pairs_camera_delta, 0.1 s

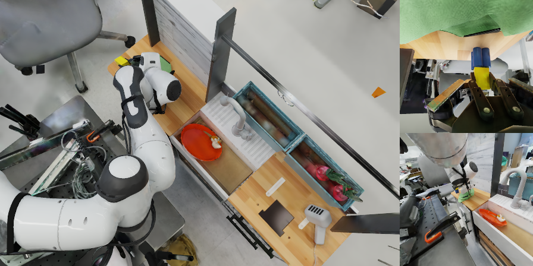R -299 -273 1298, -63 -40 67, -64 75 -16, 30. Camera 1368, 0 -24 -97

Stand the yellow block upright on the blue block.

position x=+0 y=+3 z=-1 rotation rx=-0.3 ry=+0.3 rz=-0.2 grip=-30
